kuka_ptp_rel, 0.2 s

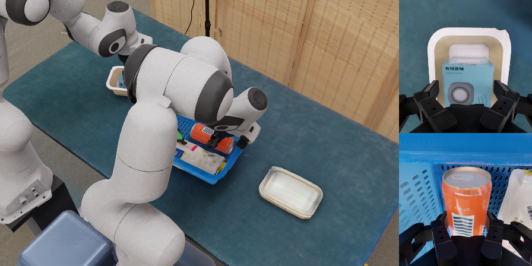R joints 1 22 9 -135 52 151 -2, 487 -120 40, 1 44 -90, -99 -14 -7, 54. L joints 0 17 2 -137 3 158 15, 520 275 69, 7 3 -100, -86 -50 -8, 85. Camera -243 -624 1204, 49 38 -79, 61 -79 0

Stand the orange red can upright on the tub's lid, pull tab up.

R: PTP_REL {A1 0.35, A2 -4.24, A3 -0.76, A4 -1.40, A5 -2.45, A6 -2.33, A7 3.04}
R: GRIP(13.9)
L: PTP_REL {A1 0.42, A2 -3.88, A3 -0.71, A4 -0.04, A5 -0.96, A6 -4.03, A7 1.13}
L: GRIP(85.0)
